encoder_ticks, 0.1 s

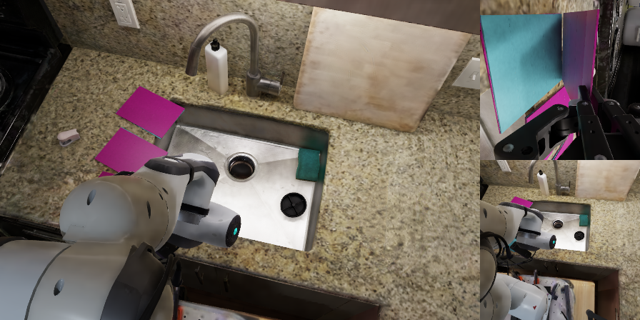R joints -19 -11 15 -169 98 116 -66, 344 165 93, 32 85 -43, 16 40 90, 2. Camera -3 -165 1023, 46 5 -89, 12 -99 0
1837,1928,2216,120,3162,3368,1293,2

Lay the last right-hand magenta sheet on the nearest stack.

1811,2008,2198,148,3129,3364,1232,0
